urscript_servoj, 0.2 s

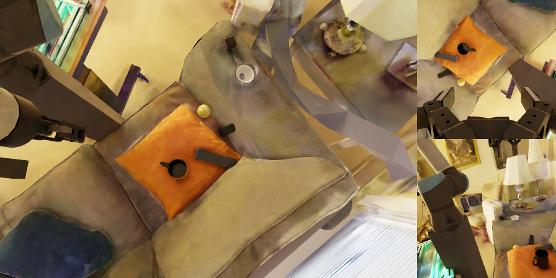R joints -193 -115 126 -101 -89 31, 327 68 845, -1 2 -100, -69 -72 -1, 85. Camera 571 236 1350, -13 10 -99, 61 79 0
servoj([-3.3609, -1.9999, 2.1967, -1.7546, -1.5573, 0.5440])
rq_move(0)

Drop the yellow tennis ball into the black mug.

servoj([-3.1910, -1.9055, 2.2956, -1.9413, -1.5554, 0.7487])
